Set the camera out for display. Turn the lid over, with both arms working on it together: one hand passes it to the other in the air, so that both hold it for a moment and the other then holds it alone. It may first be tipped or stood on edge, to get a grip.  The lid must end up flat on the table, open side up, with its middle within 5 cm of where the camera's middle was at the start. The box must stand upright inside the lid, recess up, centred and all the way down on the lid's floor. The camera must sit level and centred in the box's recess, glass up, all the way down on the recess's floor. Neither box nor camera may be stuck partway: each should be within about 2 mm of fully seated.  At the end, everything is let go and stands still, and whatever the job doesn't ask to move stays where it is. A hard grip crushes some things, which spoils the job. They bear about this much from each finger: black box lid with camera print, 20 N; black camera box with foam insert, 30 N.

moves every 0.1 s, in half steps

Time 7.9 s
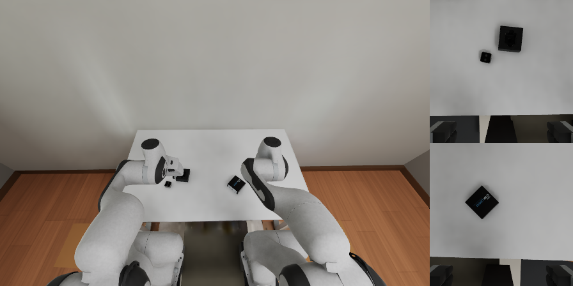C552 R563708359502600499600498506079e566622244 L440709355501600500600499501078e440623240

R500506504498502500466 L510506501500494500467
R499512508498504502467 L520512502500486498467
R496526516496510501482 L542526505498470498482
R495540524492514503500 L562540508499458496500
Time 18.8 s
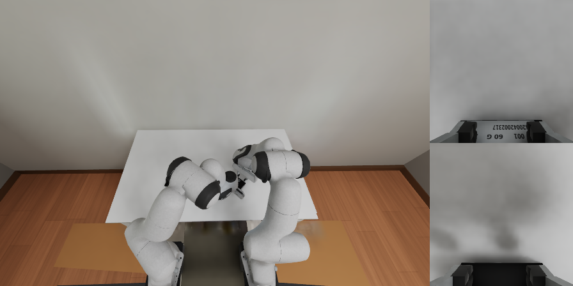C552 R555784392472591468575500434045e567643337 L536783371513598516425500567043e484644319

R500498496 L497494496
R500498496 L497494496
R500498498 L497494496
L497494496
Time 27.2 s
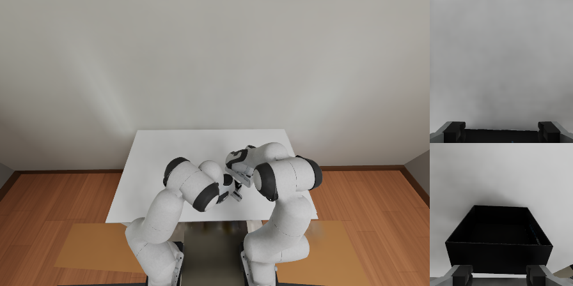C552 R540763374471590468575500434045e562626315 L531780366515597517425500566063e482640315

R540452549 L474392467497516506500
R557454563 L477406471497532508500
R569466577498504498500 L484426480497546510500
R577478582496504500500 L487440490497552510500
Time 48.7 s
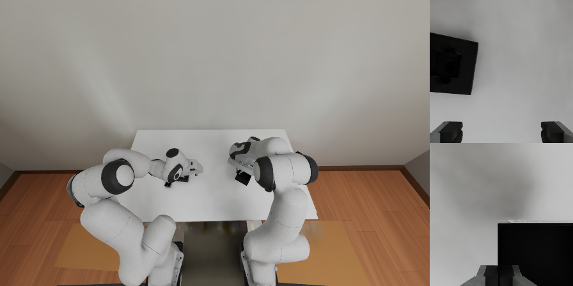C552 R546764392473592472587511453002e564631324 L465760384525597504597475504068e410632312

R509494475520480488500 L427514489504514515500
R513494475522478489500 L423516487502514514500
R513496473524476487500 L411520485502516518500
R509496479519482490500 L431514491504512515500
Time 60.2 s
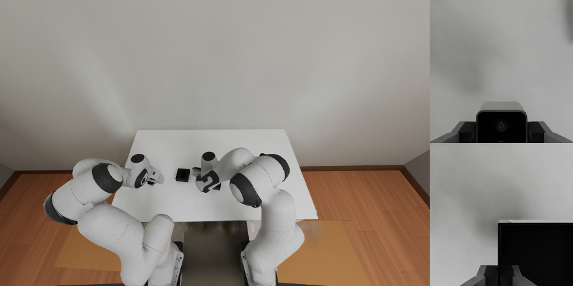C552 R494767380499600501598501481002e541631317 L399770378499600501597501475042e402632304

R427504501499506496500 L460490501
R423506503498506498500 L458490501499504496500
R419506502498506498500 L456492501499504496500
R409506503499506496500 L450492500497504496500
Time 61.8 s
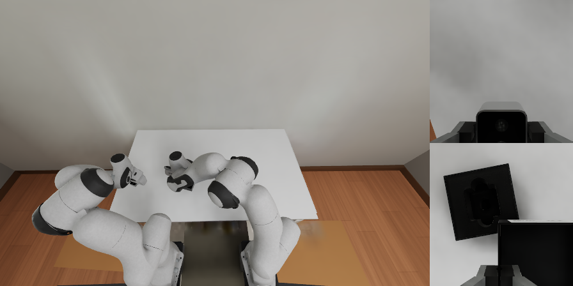C552 R449769381499600500596501472002e521647321 L373766375496600500595504469042e397633297

R421502500500504496500 L459508507499504490500
R417502500500506496500 L455510507499504490500
R413504501500506496500 L453510504499502490500
R403502504500506496500 L447508504499502490500
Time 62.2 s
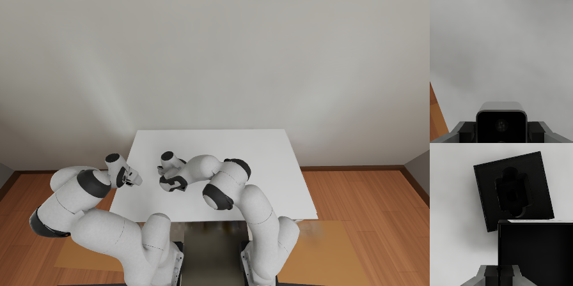C552 R437770381499600499595501470002e515652322 L366765375496600500595504468042e395634296

R421500502 L457508505499502490500
R415504502500504496500 L461508505499502490500
R411506501500506496500 L465508506499502490500
R405504502502506496500 L465508506501502490500
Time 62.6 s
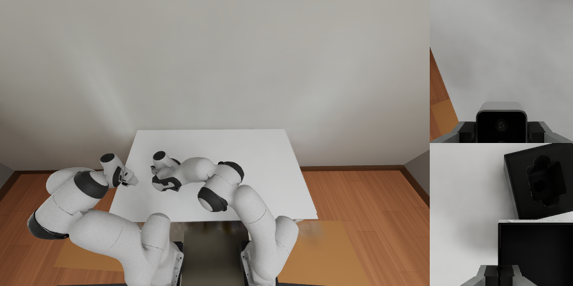C552 R427771382499600499595500468002e510660322 L360765374496600500594504467042e393635296

R411520501502506498500 L473508507501502490500
R425534501 L481510506501502490500
R448534500 L489512507499502490500
R468538500 L493510507499500490500
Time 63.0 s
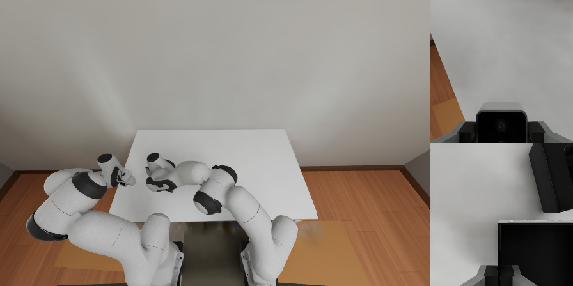C552 R418776382499600499594501466002e506669323 L358765374496600500594504466042e392636295

R480532500 L495510507499500490500
R484526498 L495510507499500490500
R486518496 L497508508501500492500
R485512494 L499506508
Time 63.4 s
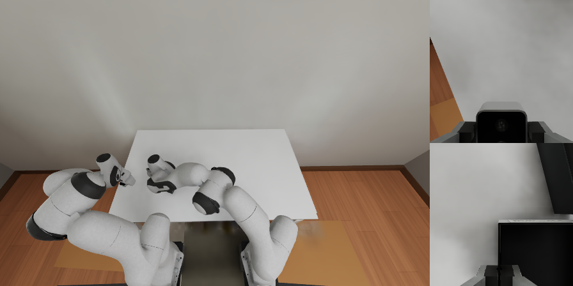C552 R418781383499600498594500466002e504674324 L357766375499600500594501466042e390637295

R485506494 L501504504
R483504494
R483506494 L502496500
R483508494 L502494498
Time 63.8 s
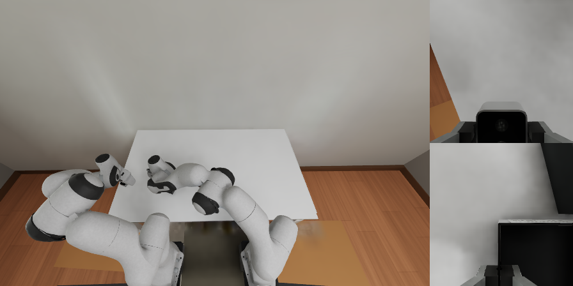C552 R418784382500600498594500466002e504675324 L357767376501600500594499466042e389638295

R483508494 L500494498
R484504496 L500496498
R484500496 L500496496
R484496496 L500496496
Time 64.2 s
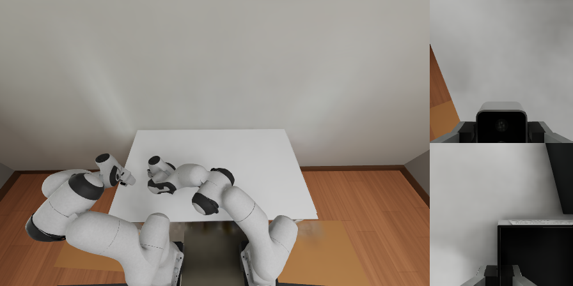C552 R418785383500600498594500466002e503676324 L357767376501600500594499466042e389638295

R485492494 L500496496
R485492494 L500496496
R485492494 L500496496
R489494495 L500496496
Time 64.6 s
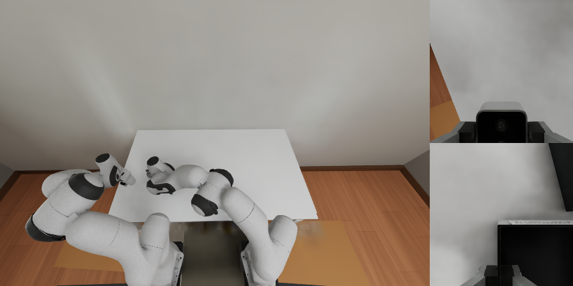C552 R416784382500600500594500466002e503677323 L357767376501600500594499466042e389638295

R494498497 L500496496
L500498496
R504502502
R506502503 L502500496
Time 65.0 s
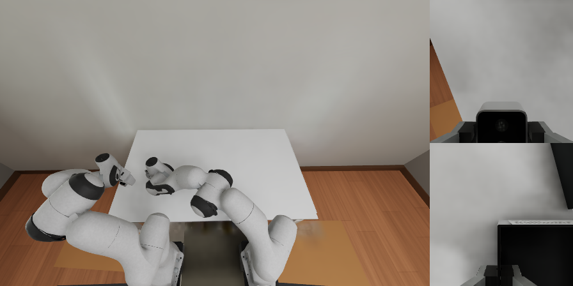C552 R415784382500600501594500466002e502677322 L357766376500600500594500466042e389637295

L502502496
hold
hold
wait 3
R499498496
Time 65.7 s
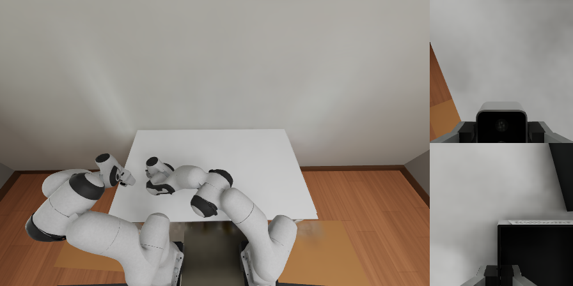C552 R416785382500600501594500466002e502677323 L357766375501600500594499466042e390637295

R499498496
R499498496
hold
hold
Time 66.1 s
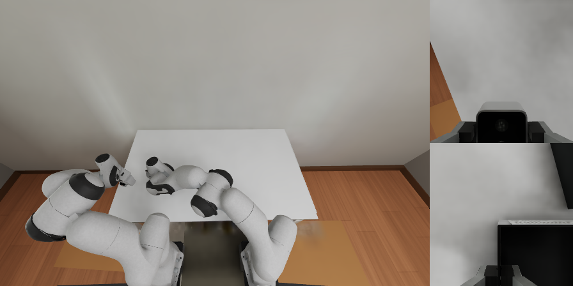C552 R415785382500600500594500465002e502677323 L357766375501600500594499466042e390637295

hold
hold
R500498500500498500521
R500498500500498500521
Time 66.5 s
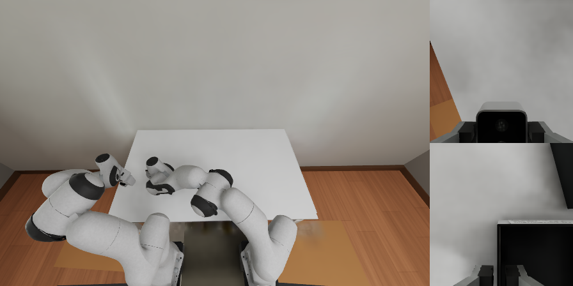C552 R415784382500600500594500465017e502677323 L357766375501600500594499466042e390637295

R500498500500498500512
hold
hold
hold
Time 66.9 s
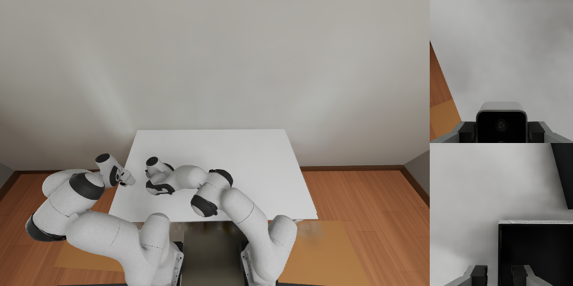C552 R415784382500600500594500466020e502677323 L357766375500600500594500466042e390637295

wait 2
R502488500
R502478500
R504452500
R508428501
R535426506500494498500
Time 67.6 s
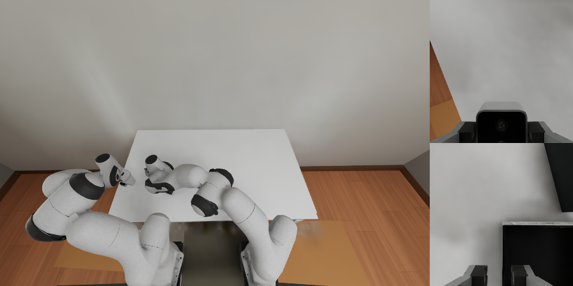C552 R415779383500600500594500466020e503674323 L357766375500600500594500466042e390637295

R563432512498488498500
R571454509498488498500
R589468511498486498500
R595478512500484500500
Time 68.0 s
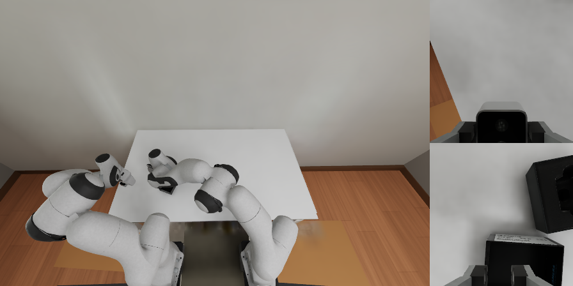C552 R423771387501600499596499473020e508666324 L357766375500600500594500466042e390637295

R601482512500482500500
R580486506502486500500
R578484504502486500500
R570484503504486500500
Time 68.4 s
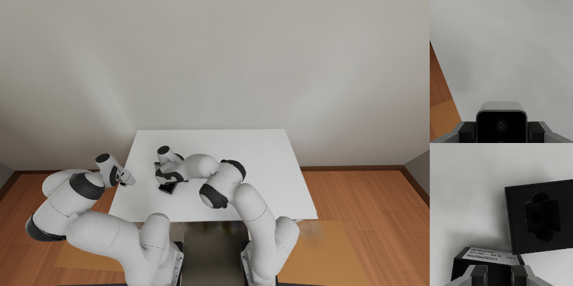C552 R434770391501600498598499480020e513659325 L357766375500600500594500466042e390637295

R568484502504486500500
R564484502504488500500
R556486501504490500500
R544488499504492500500
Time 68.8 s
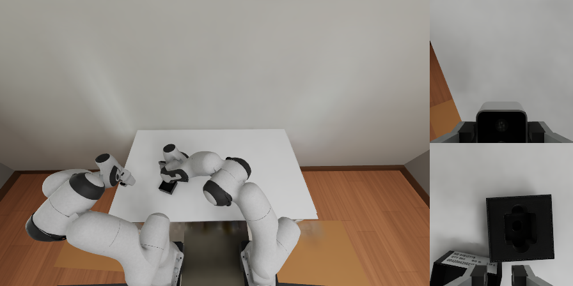C552 R442768393500600498599499485020e517655326 L357766375500600500594500466042e390637295

R537490496504492500500
R531492496504494500500
R531494496504494500500
R531494498504494500500
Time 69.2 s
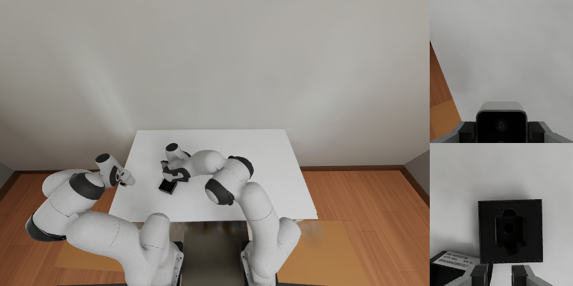C552 R445767393500600498599500488020e519653326 L357766375500600500594500466042e390637295

R530494500504494499500
R530492500506494499500
R526494499506496499500
R521494496506496499500
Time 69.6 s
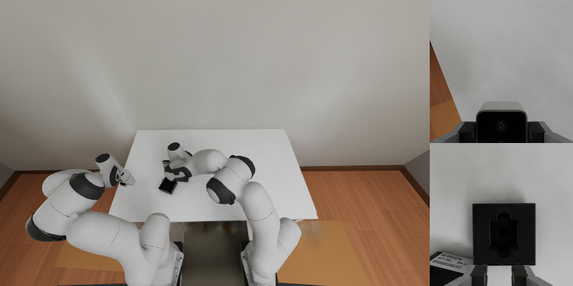C552 R447767394500600498599500490020e520652326 L357766375500600500594500466042e390637295

R517496494
R515496494
R513496496
R513496496
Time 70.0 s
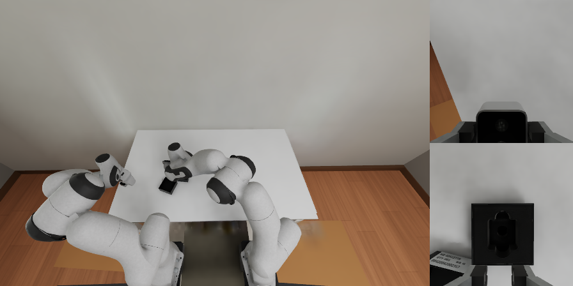C552 R448767394500600498600500491020e520652326 L357766375500600500594500466042e390637295

R513496496
R510496497
R506498499
hold
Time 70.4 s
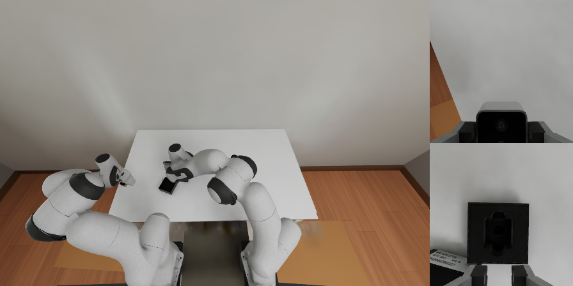C552 R449766393501600500600499493020e521650325 L357766375500600500594500466042e390637295

hold
hold
R496502501
R496502501
